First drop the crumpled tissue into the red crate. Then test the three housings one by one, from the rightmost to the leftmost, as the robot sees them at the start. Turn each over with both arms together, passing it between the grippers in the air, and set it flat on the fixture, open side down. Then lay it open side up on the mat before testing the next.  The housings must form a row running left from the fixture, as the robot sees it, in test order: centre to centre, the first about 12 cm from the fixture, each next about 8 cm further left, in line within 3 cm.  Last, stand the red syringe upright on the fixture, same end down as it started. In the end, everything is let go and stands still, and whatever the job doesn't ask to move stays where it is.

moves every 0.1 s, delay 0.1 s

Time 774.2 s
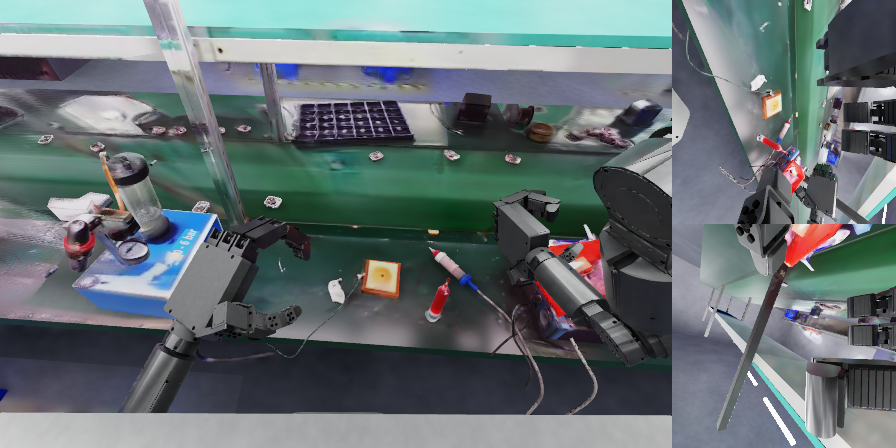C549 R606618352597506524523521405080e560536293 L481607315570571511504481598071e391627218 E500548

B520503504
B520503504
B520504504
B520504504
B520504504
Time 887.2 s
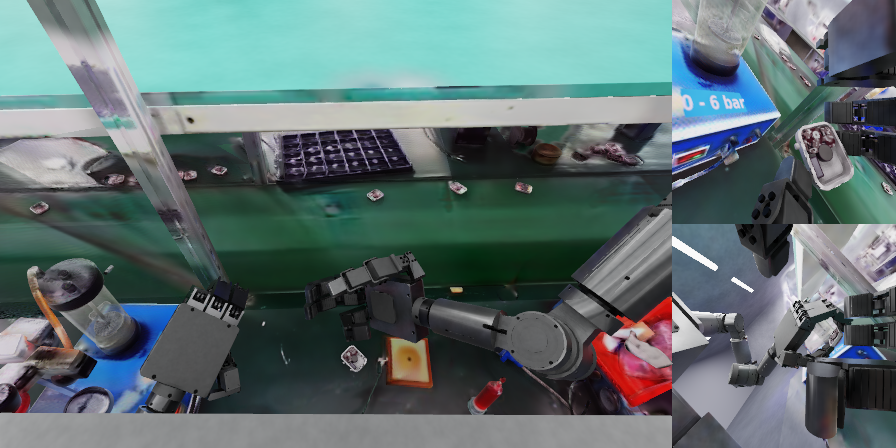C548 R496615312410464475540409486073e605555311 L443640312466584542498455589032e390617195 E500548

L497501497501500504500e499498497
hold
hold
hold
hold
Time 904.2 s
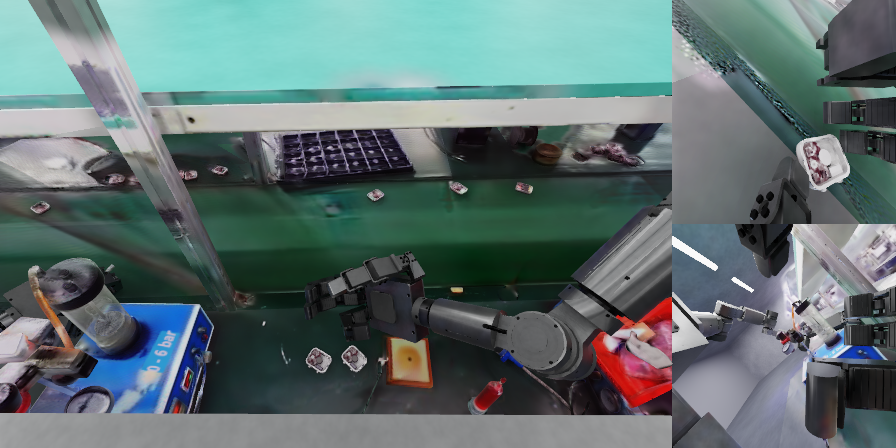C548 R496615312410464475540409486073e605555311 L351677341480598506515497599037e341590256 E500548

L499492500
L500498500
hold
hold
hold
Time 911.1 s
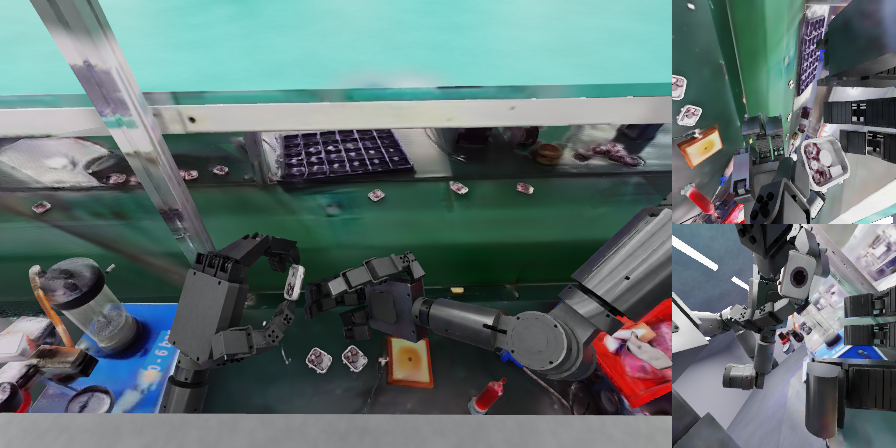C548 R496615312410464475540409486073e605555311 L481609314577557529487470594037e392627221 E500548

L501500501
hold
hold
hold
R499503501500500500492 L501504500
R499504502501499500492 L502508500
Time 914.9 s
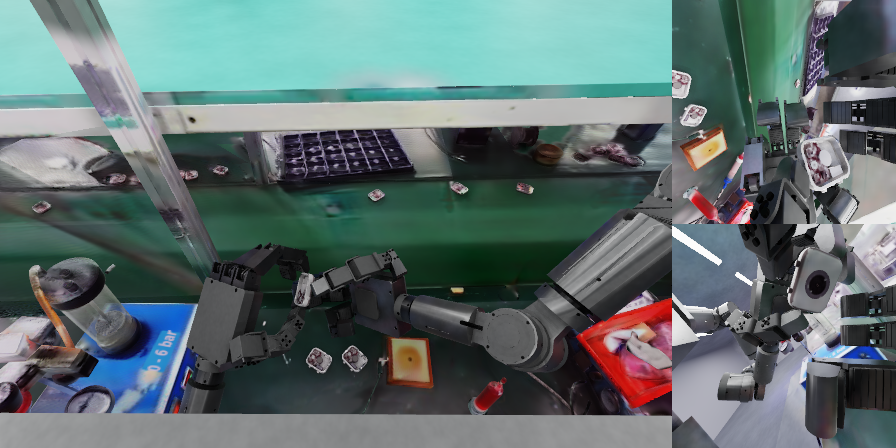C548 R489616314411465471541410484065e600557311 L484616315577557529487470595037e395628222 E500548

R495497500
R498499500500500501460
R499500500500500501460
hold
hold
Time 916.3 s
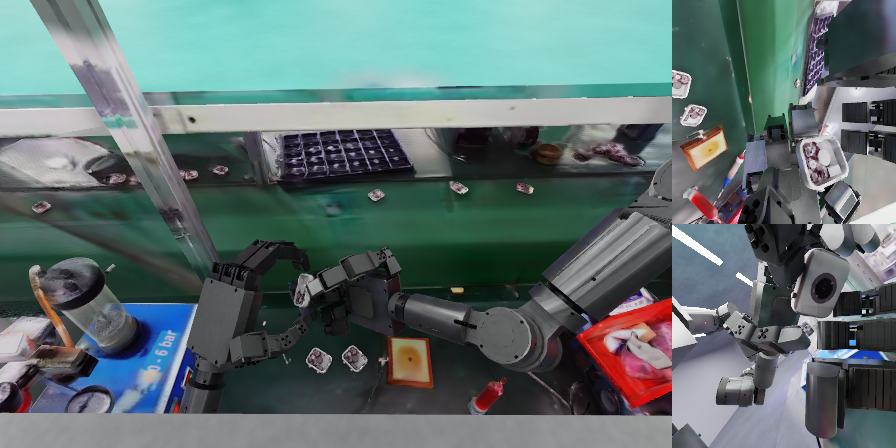C548 R487615314411464471542411484030e598557311 L484616315577557529486470595072e395628222 E500548

hold
hold
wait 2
R504501500 L499498500
R507503500 L498497500
R507503501 L498498500
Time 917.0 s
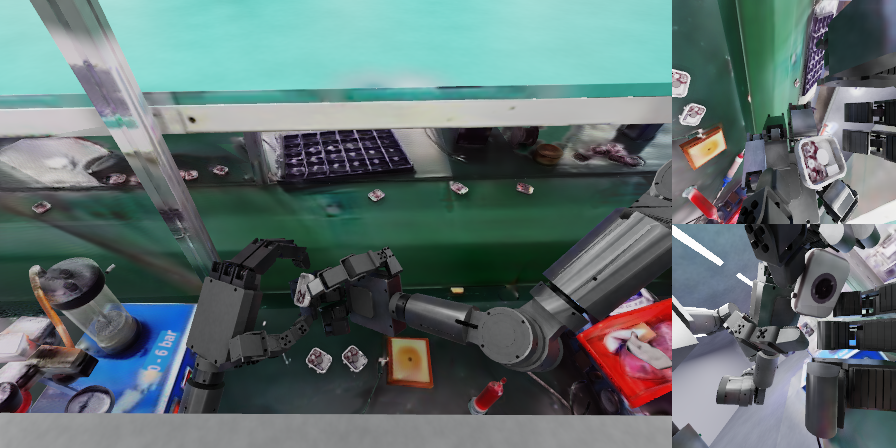C548 R488615314412464471542411484030e599557311 L484615315577557529487470595074e395628222 E500548

R507503501 L498498500
R506502501 L498498500
R505502500 L498499500
R503501500 L498499500
R503500500 L499498500
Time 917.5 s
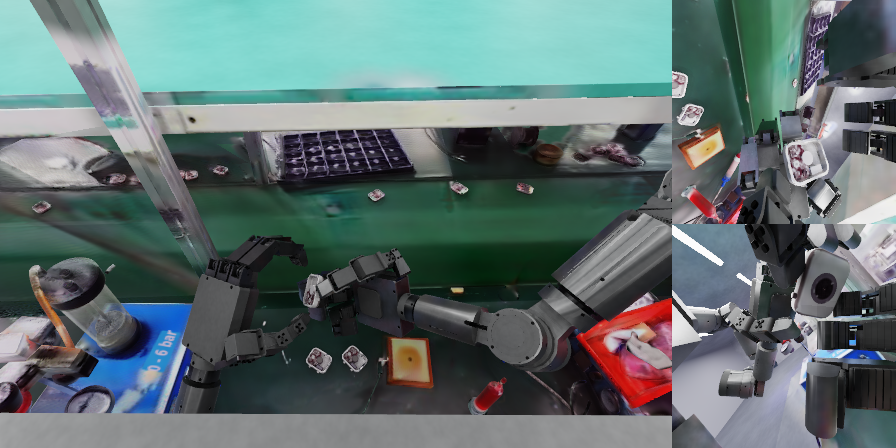C548 R491617314411464471542411484030e602558311 L483613315577556529487470594074e394628222 E500548

R503499500 L499497500
R503498501 L499496500
R503498501 L500497500
R502499500 L500497500
R502499500 L499497500
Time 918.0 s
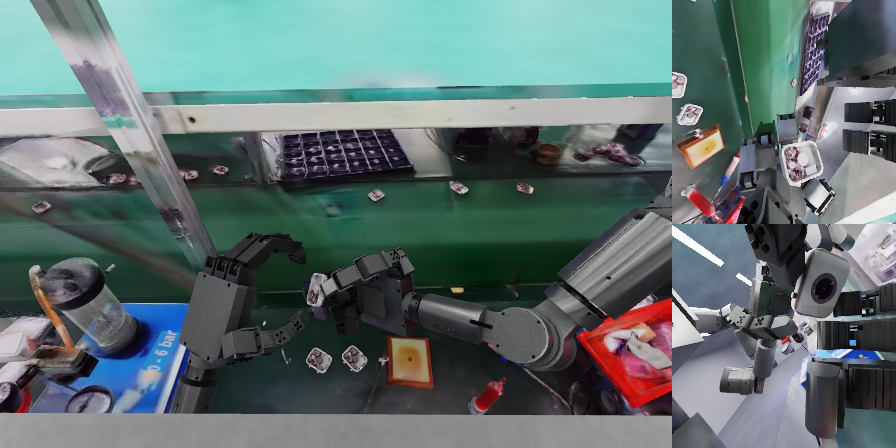C548 R493616314412464471542411484030e604557311 L482611315577557529487470594074e394628221 E500548

R502499500 L499498499
R502499500 L500498500
R502499500 L500498500
R502499500 L499498500
R502499500 L499498500
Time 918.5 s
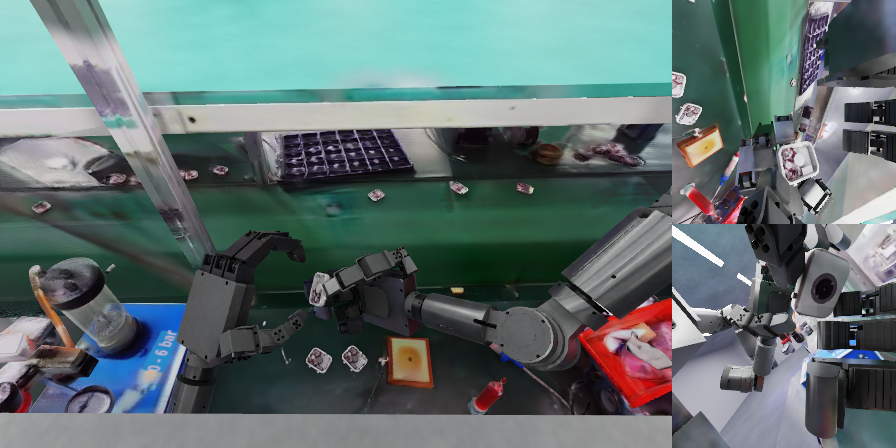C548 R494615314412464471542411484030e604557311 L482610315577556529487470594074e394627221 E500548

R502499501 L500498500
R502499501 L500498500
R501499500 L499498500
R501499500 L499498500
R502499500 L500498500
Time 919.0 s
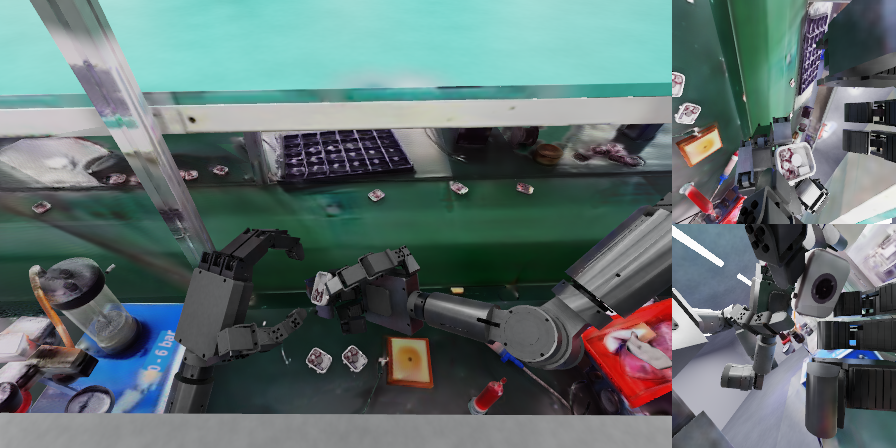C548 R495615314412464471542411484030e605556311 L482609315577556529487470594074e394627221 E500548

hold
hold
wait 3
R502504501502499498500e500499500
R505515503509496494500e497501500
R510530506519493490500e494505500
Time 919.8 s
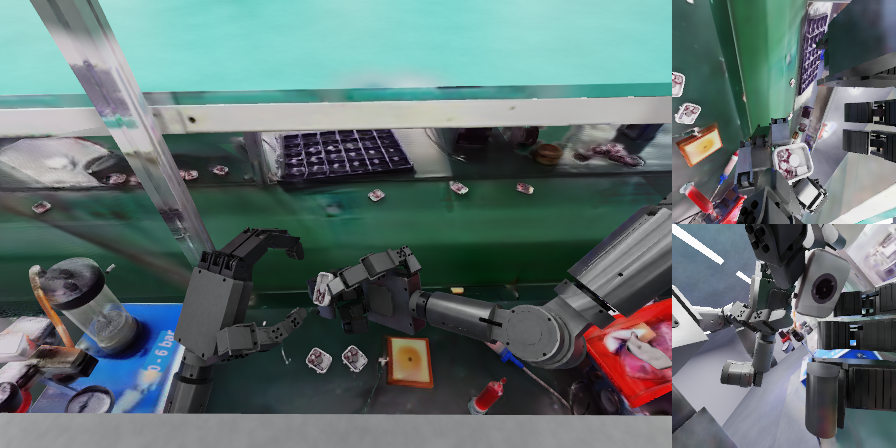C548 R496618315411469466539410480030e605557310 L482609315577557529487470594074e394627220 E500548

R517543507527490485500e490509500
R522550507534486481500e489511499
R527554508540481478500e487513499
R533557507545477476500e486514498
R536555505548472477500e485516497
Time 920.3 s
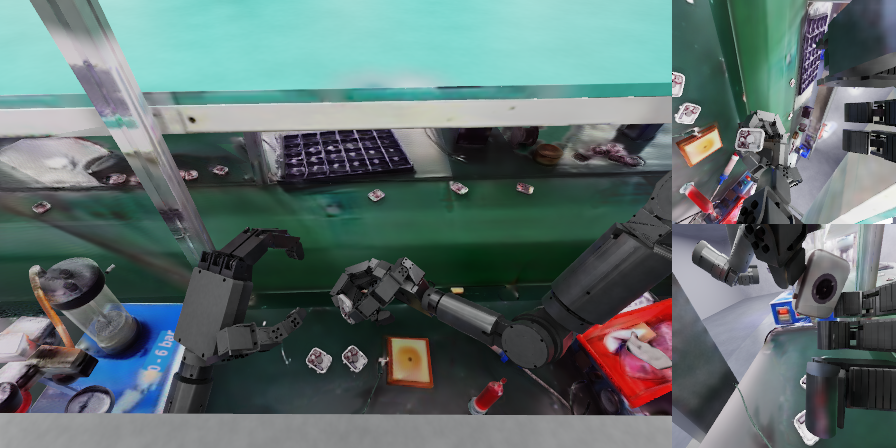C548 R510645320427536442522432430030e599562310 L482609315577557529487470594074e394627220 E500548

R536549505549468478500e485516496
R535542502549464479500e486515495
R532533498547462482500e486515495
R529526495544461486500e487515494
R526520492540460490500e489515494
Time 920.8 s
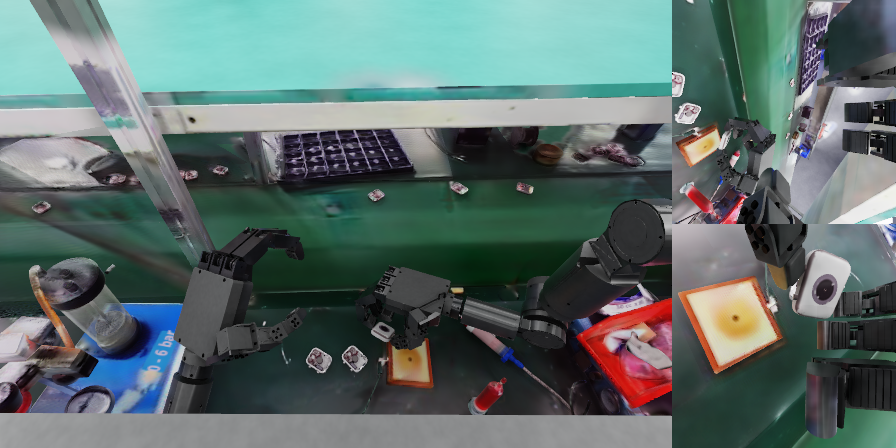C548 R527666321481594473558488419030e593569308 L482609315577557529487470594074e394627220 E500548

R522515489534461493500e491513494
R519511488528465495500e492510495
R515507488521471497500e494508496
R510504490514479498500e496505497
R506503494508488499500e497503498
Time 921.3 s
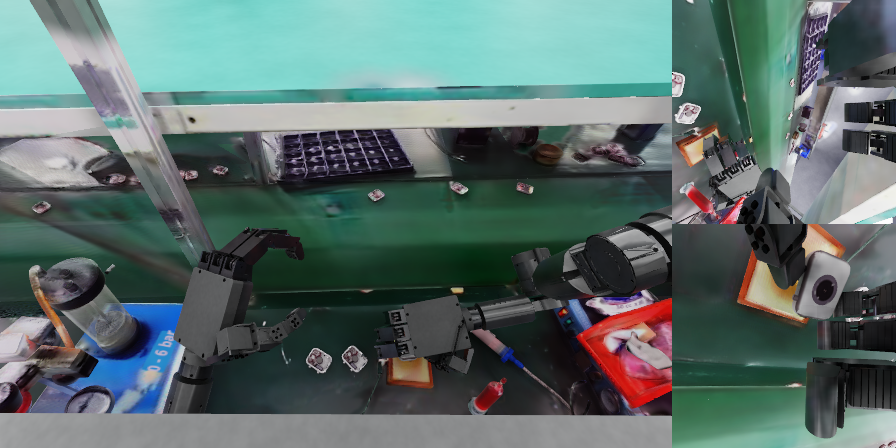C548 R538673315492597523596513475030e588575305 L482609315577557529487470594074e394627220 E500548

R502501498502496500500e499502499
hold
hold
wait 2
R502506499
R503511498
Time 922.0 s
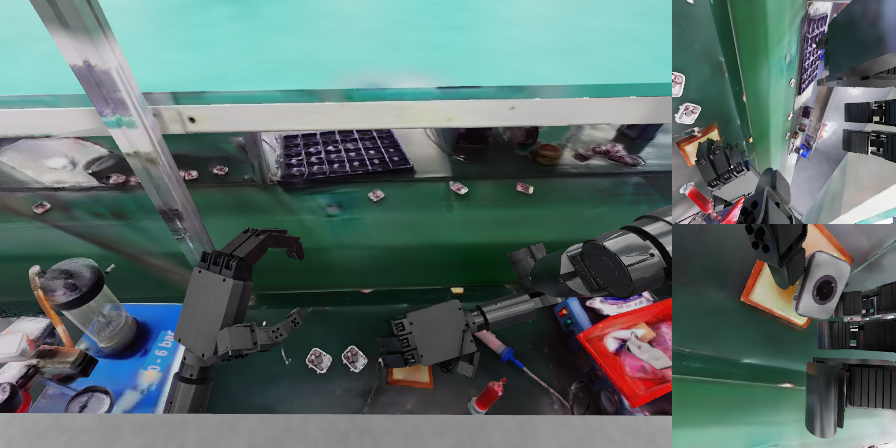C548 R539674314491597524597514479029e588577304 L482609315577557529487470594074e394627220 E500548

R504513498499500501500
R504510499
R502508499
R500508500
R500506500
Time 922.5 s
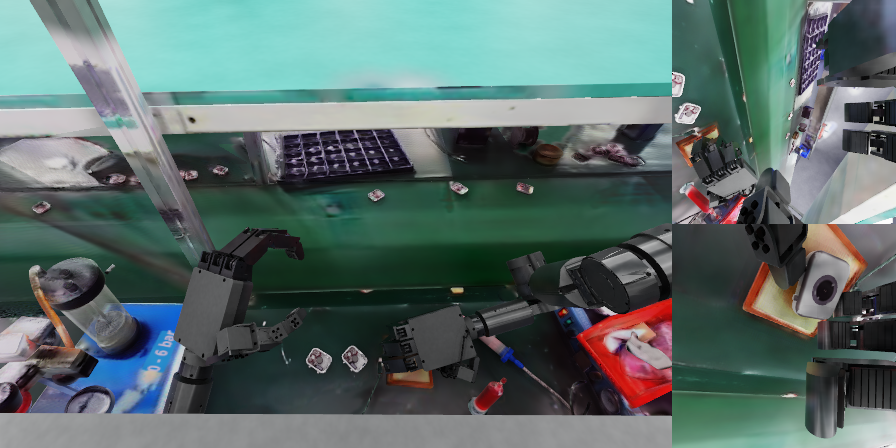C548 R540679314490597524597515479029e590582303 L482609315577557529487470594074e394627220 E500548

R500504500
hold
hold
R500497500499500500540
R500495500499500500540
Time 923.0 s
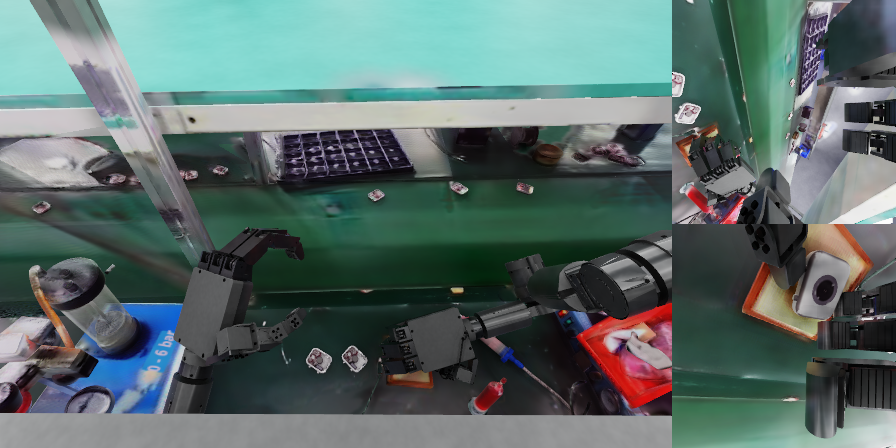C548 R540679314490597523597515479043e590583303 L482609315577557529487470594074e394627220 E500548

R500496501500500500519
R501497500500500500508
R500493500501500498505
R499488501501500497500
R499486501501500497500
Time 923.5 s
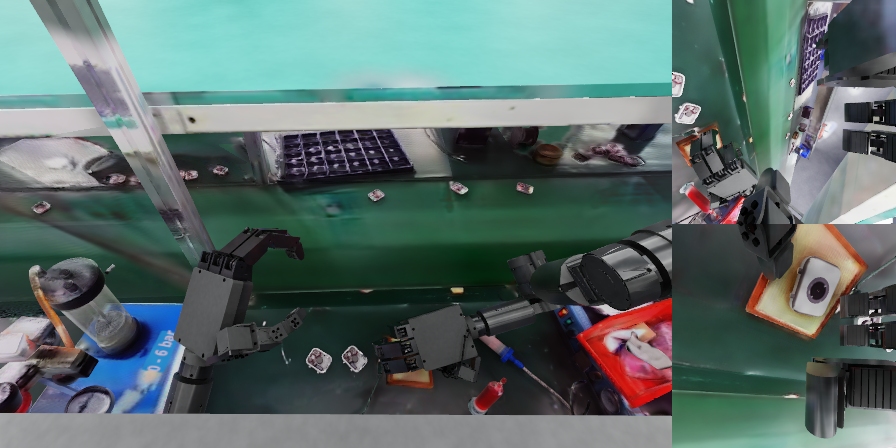C548 R540676314493597523597512479064e589579304 L482609315577557529487470594074e394627220 E500548

R499486501502500498500
R499486501501500498500
R499494501
R499501501
R500503500
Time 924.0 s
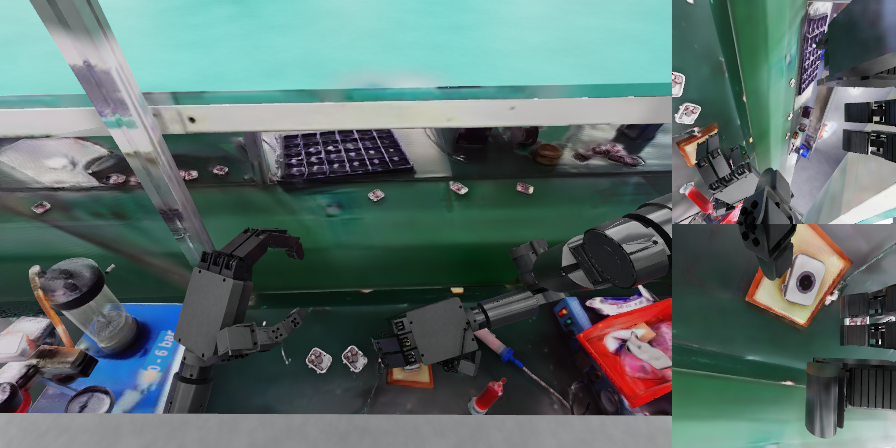C548 R539671314495597525597510479064e586572305 L482609315577557529487470594074e394627220 E500548

R500503500
R500503500
R500502500
R500502500
R500503500
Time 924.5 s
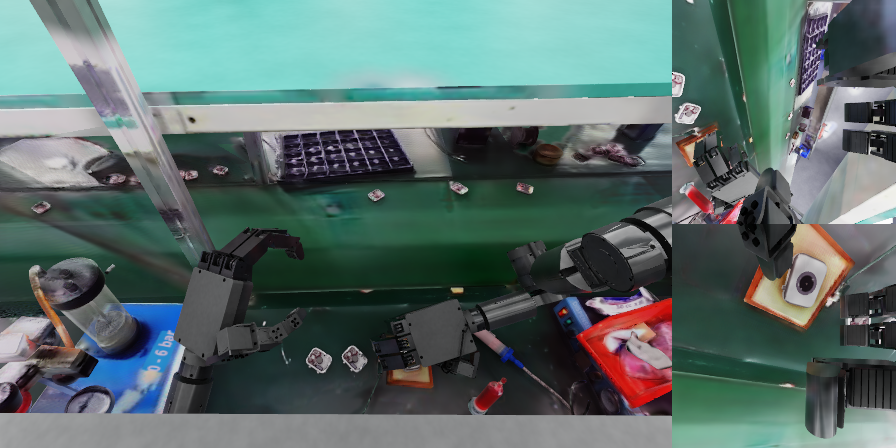C548 R539672314495597525597510480064e586573305 L482609315577557529487470594074e394627220 E500548

R500503500
R501502500
R501502500
R500503500
R500503500
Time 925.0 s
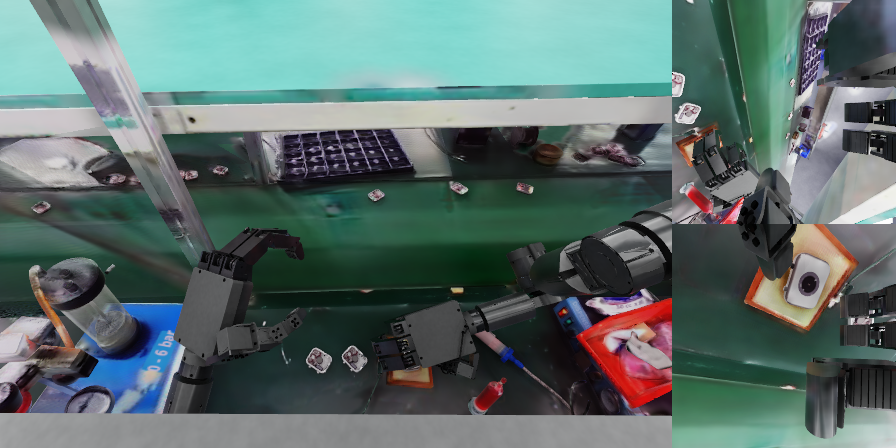C548 R539674314495597525597510480064e586574305 L482609315577557529487470594074e394627220 E500548

hold
hold
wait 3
R499506500500505500500
R499512500500509500500
R500511500500508499500
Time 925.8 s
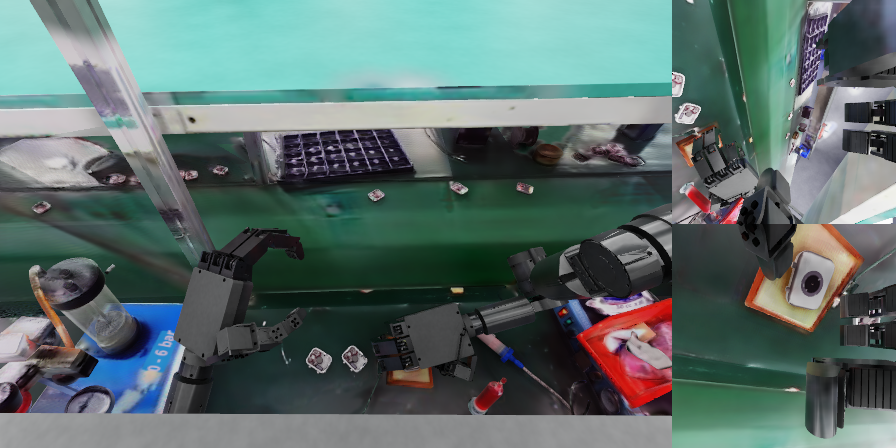C548 R539677314497597526596510473064e587576304 L482609315577557529487470594074e394627220 E500548

R500508500500504500488
R500507500500500500488
R501506500500500500494
R500504500500500500495
R500503500501500500478
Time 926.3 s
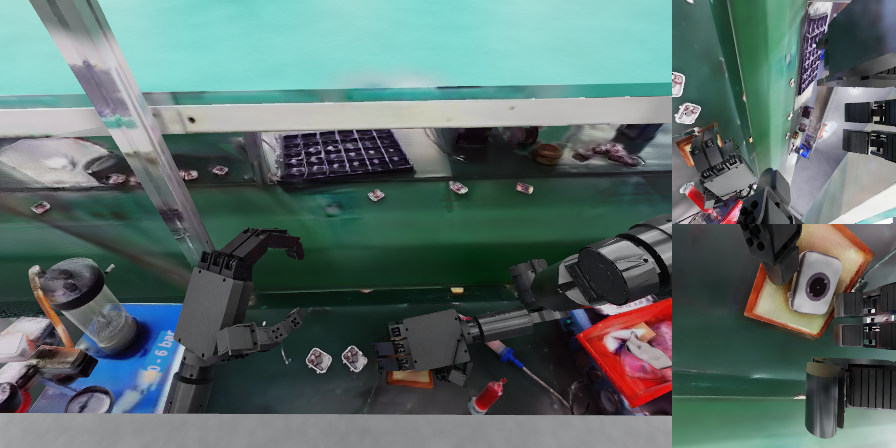C548 R539680314498597525595510469046e588579304 L482609315577557529487470594074e394627220 E500548

R501503501501500499481
hold
R502501501
R501499501
R500497501
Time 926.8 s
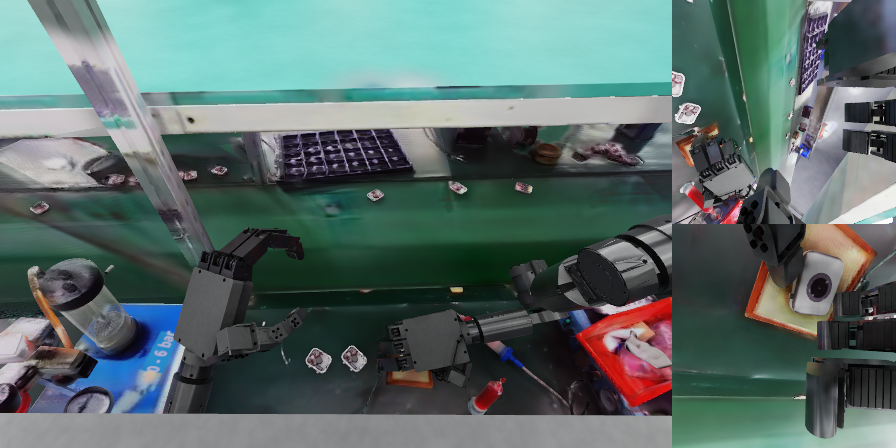C548 R539680314498597525595510470031e587578304 L482609315577557529487470594074e394627220 E500548

R500493500
R500488500
R500486500
R500486500
R500486501
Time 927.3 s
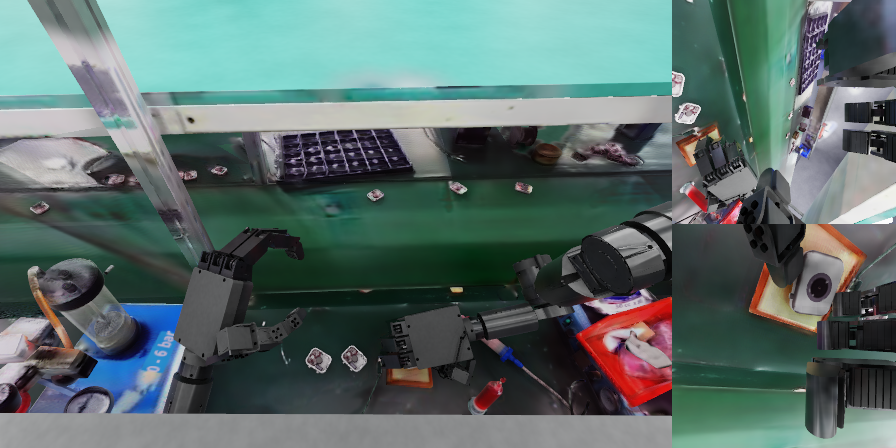C548 R540675314499597525595509469031e586574305 L482609315577557529487470594074e394627220 E500548

R500486501
R500492500
hold
hold
hold
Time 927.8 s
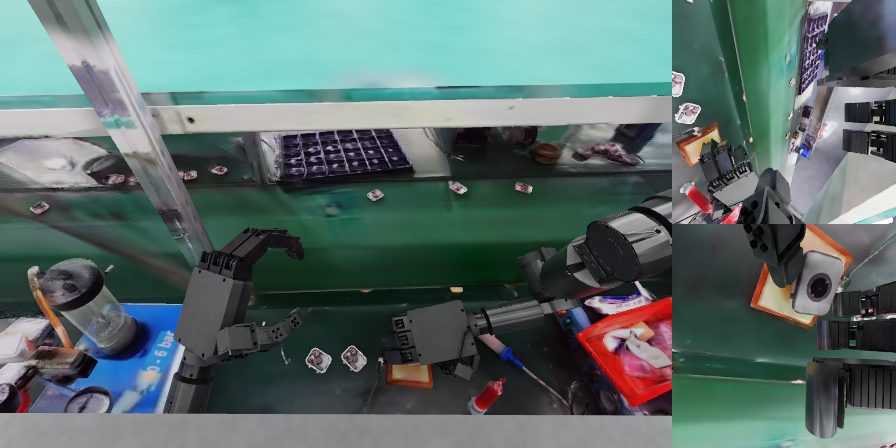C548 R540671314499597526595509469031e586569306 L482609315577557529487470594074e394627220 E500548

hold
L499501502499500501500e500500498
L498505506495500503500e501499496
L497508508492501505500e501499494
L499506506492503505500e501499493
L501502502493505505500e501499492
L503496497495507505500e501499491
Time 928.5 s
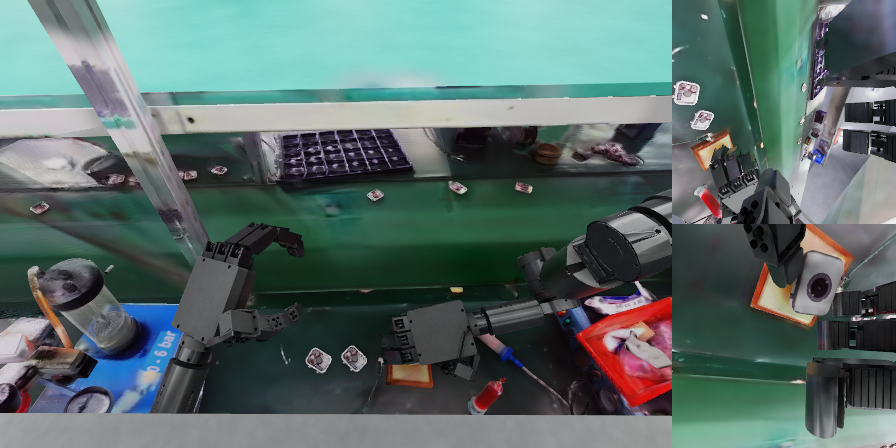C548 R540671314499597526595509470031e586569306 L481611318573565521491479597074e394627218 E500548

L505491493498508504500e501499492
L504487492500507503500e501499494
L503492493500505502500e500499496
L502497497e500500498
hold
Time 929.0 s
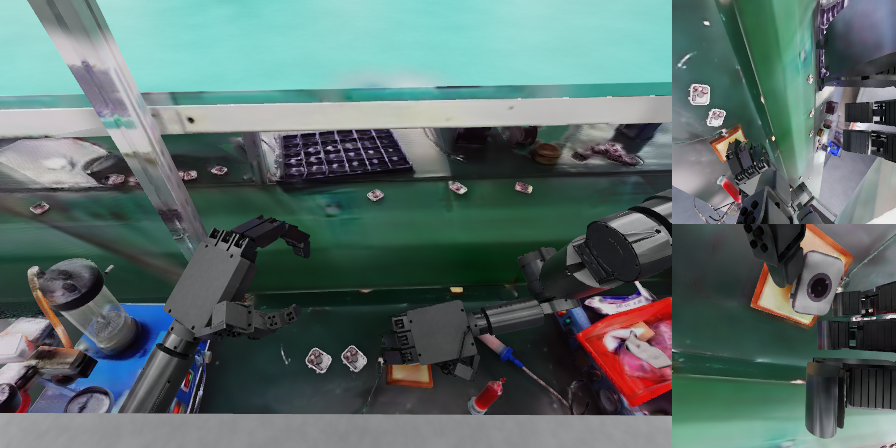C548 R540671314499597526595509470031e586569306 L482606315570570511503481598074e395626214 E500548

hold
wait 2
R499500501498502501500e501501500
R495500503494509501500e503499501
R490499506488519501500e505496502
R487497508481527502500e507494503
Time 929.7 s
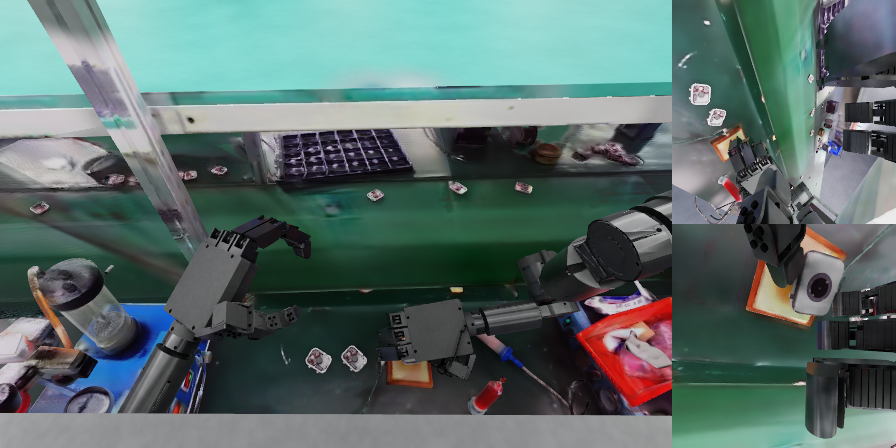C548 R537671315501599515589506455031e587568306 L482606315570570511503481598074e395626214 E500548

R483494508474532504500e509493504
R479490507468537507500e511492504
R475485504462540510500e513490505
R470477502457541514500e515489505
R466469500454541517500e517488504
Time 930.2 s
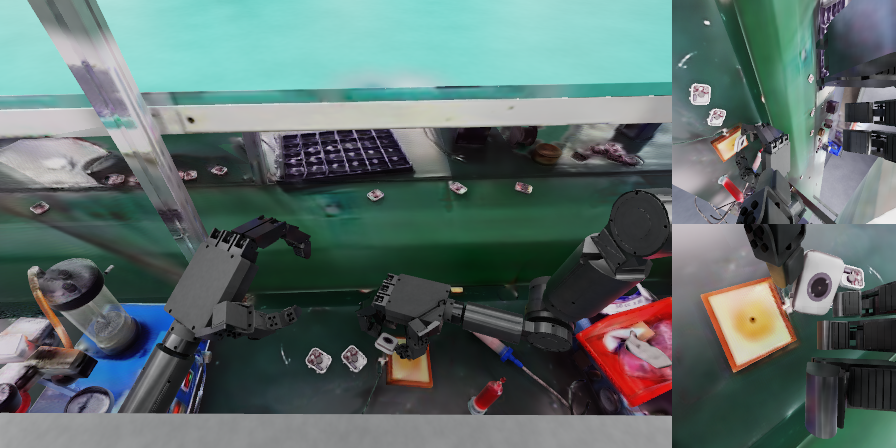C548 R524663317475586456542468415031e593563309 L482606315570570511503481598074e395626214 E500548

R465462497452538519500e517488504
R462454495450535522500e518487503
R464448495452531523500e518488502
R467444495455527523500e518489502
R471444495458523522500e516490501
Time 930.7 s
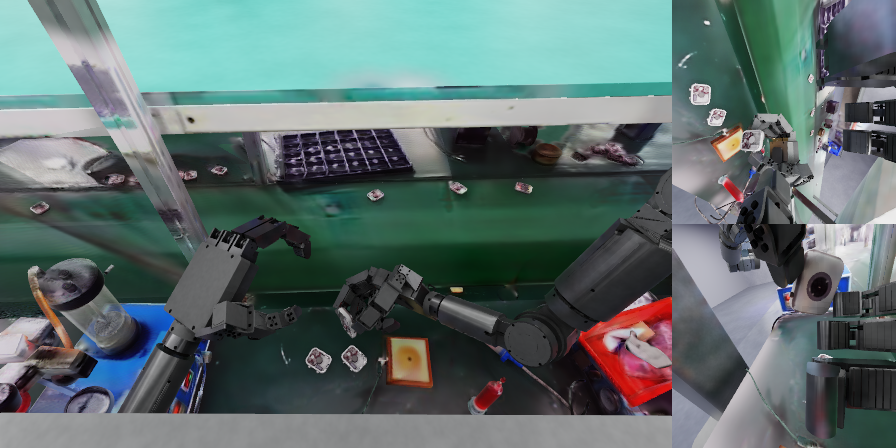C548 R506640315421516441520416450031e601558310 L482606315570570511503481598074e395626214 E500548

R476447496464518519500e514491500
R482454495470513516500e512493500
R488465497478509512500e509495500
R494481498488505506500e505497500
R498493500496502502500e502499500
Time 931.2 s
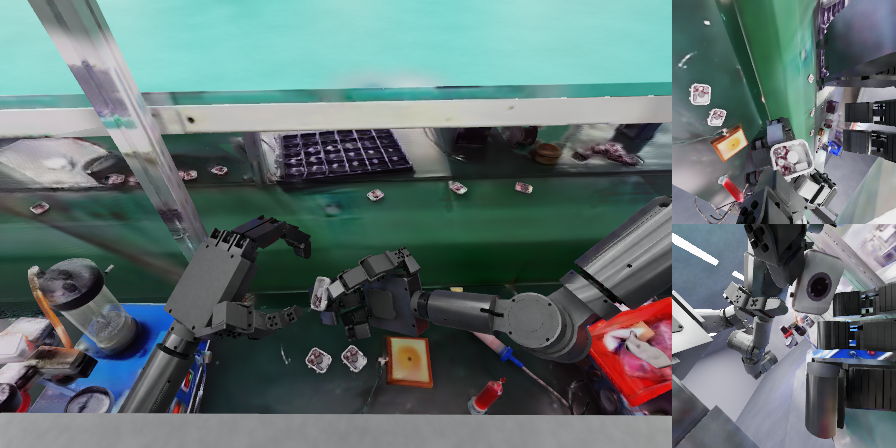C548 R495615312411463472540408494030e608554310 L482606315570570511503481598074e395626214 E500548

hold
hold
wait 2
R499502500 L499503499
R498504500 L498507498
R497505500 L498508499500500501500
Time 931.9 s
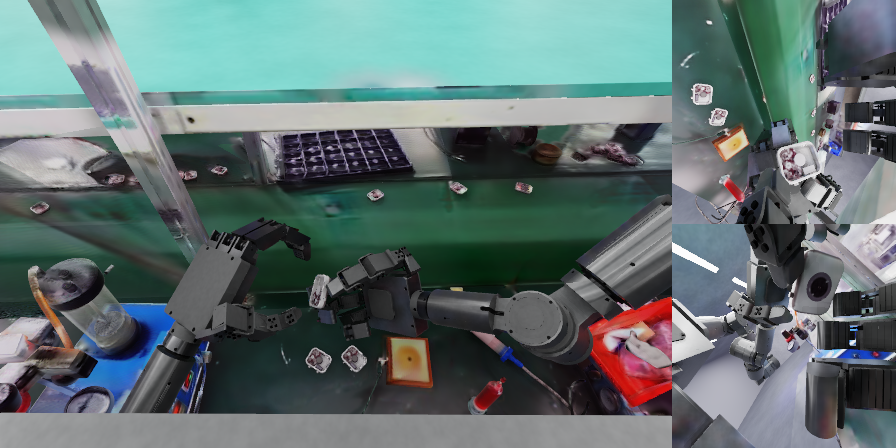C548 R495616313411463473540408495030e608554310 L482608314571570511503482598074e394626215 E500548

R497504500 L499507499e497500499
R498504500 L499506499499500501500
R498503500 L498505499
R498503499 L499505498e492500505
R498503500 L499505500e492500505
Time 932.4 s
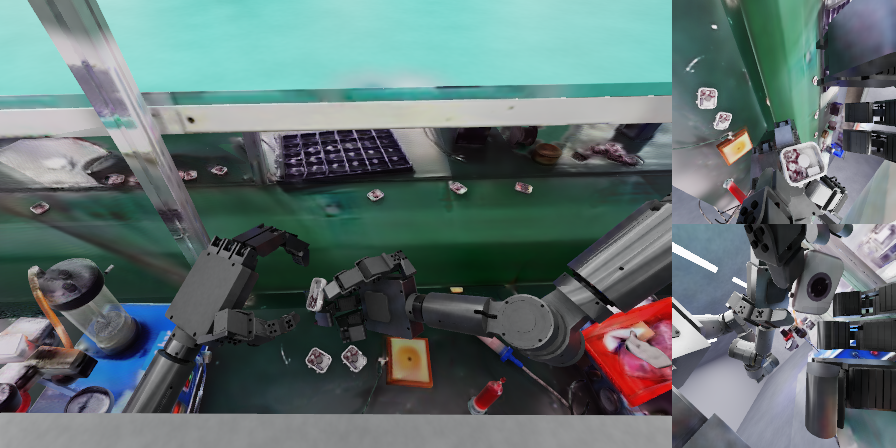C548 R494618312411463473540408495030e607556311 L481611314569571511503482598074e392626215 E500548

R498502500 L499504500
R499502500 L499503499499500501500
L499502499
L501502500e496501504
L502502500e496501506
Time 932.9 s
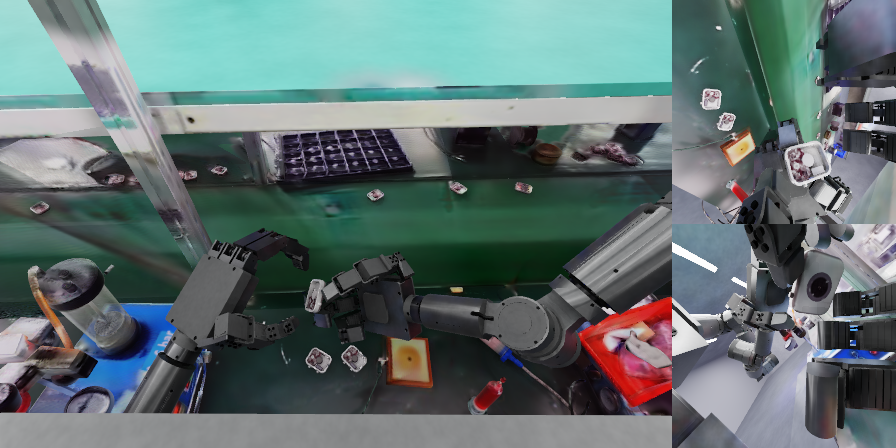C548 R493618313411463473540408495030e606557311 L481613313569572510504483598074e390626215 E500548

L502501500
L502501500
L502501500
L502501500
L502501501
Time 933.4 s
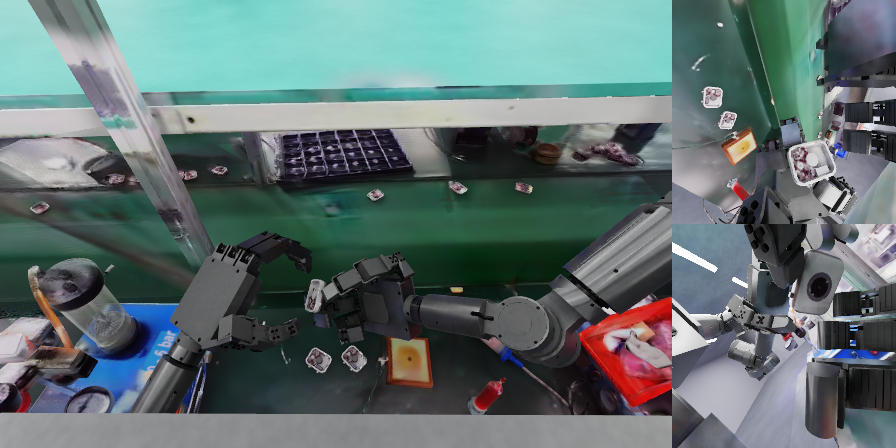C548 R493618312411463473540408495030e606557311 L482614313569572509504484599074e389626217 E500548

L502501501
L502501500
L502501500
L502501500
hold
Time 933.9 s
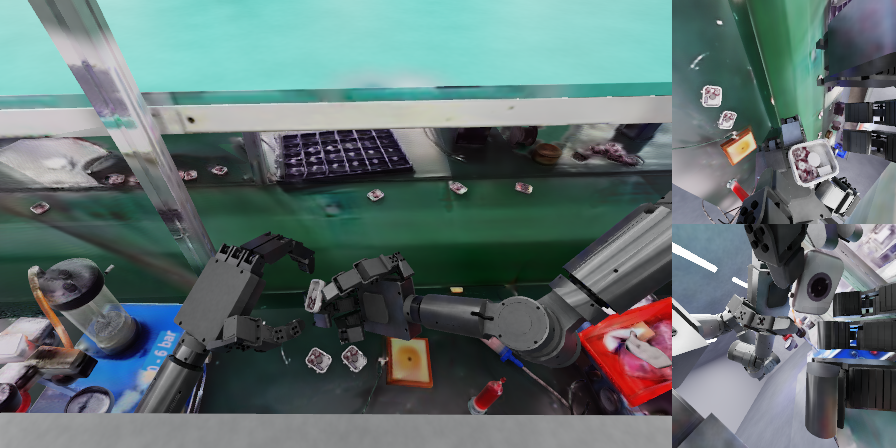C548 R493618312411463473540408495030e606557311 L483615313569572509504484599074e390626218 E500548

L501501500
hold
hold
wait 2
L506502501501501500500
L512504502502501500500
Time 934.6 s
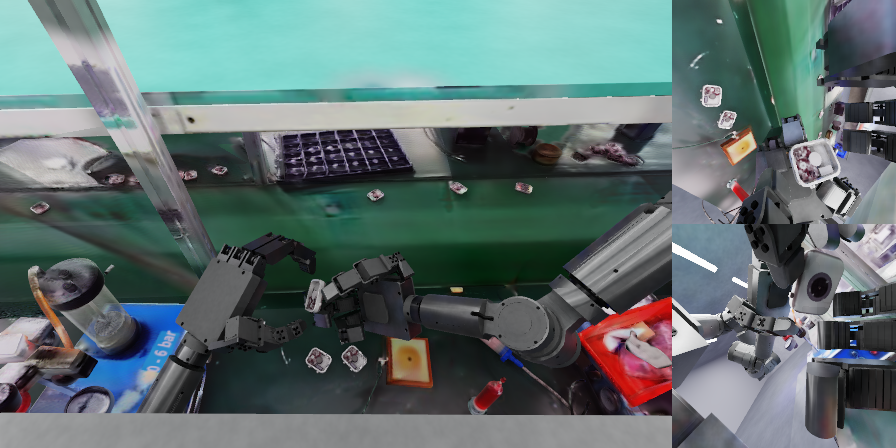C548 R493618312411463473540408495030e606557311 L485616313569572509504483599074e390627219 E500548

L508502502
L506502501
L509505500
L506503500501500500460
L501500500501500500460
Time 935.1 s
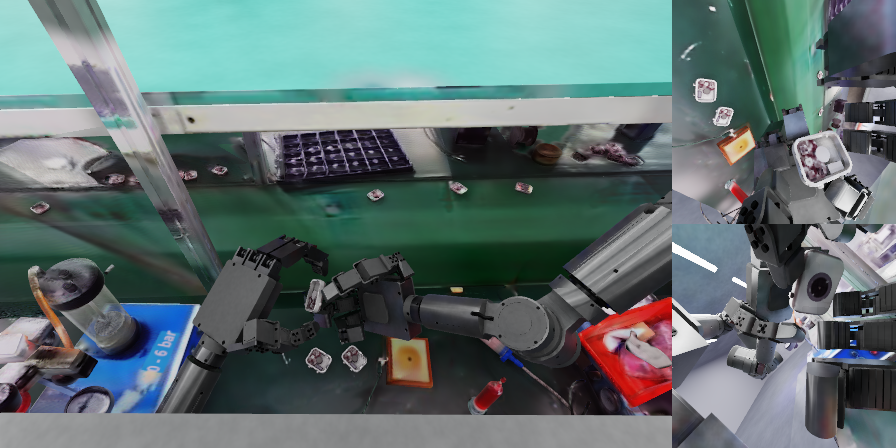C548 R493618313411463473540408495030e606557311 L489617314569572510505482598056e392628222 E500548

L500500500500500500506
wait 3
L500500500500500500505
L500500500500500500505
hold
hold
R500500500500500500540
R500500500500500500540
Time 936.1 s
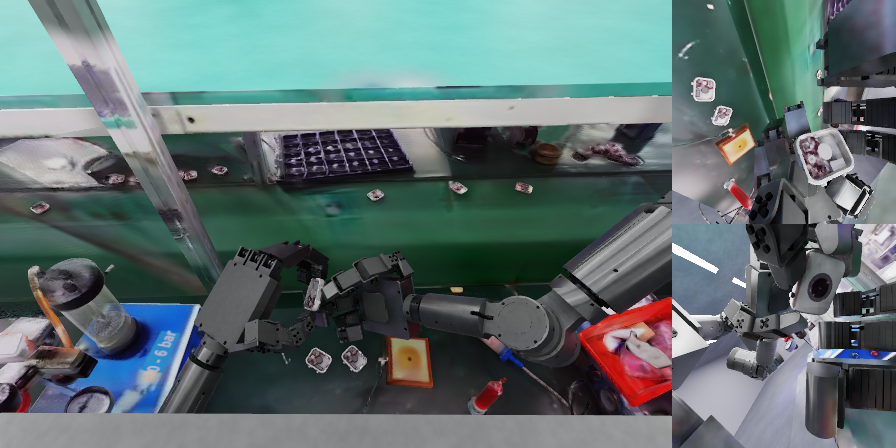C548 R493618313411463473540409495047e606557311 L489617314569572510505481598037e392628223 E500548

R500500500500500500519
R500500500500500500507
hold
hold
hold
